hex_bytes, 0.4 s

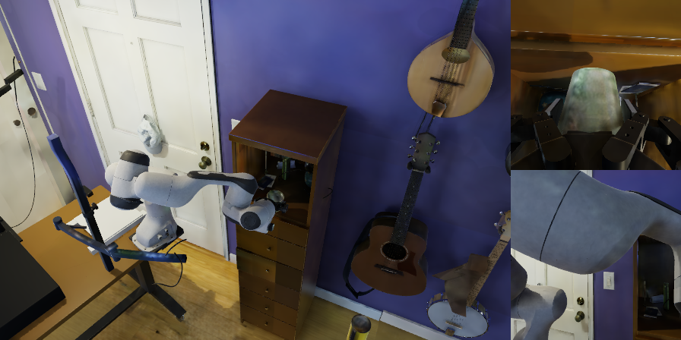R 79 1165 1175, 31 51 80, -93 0 37, 68. Camera 858, 0 64 77, 100 1 0

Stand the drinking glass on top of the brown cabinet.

6AF8D1303800800800AA1
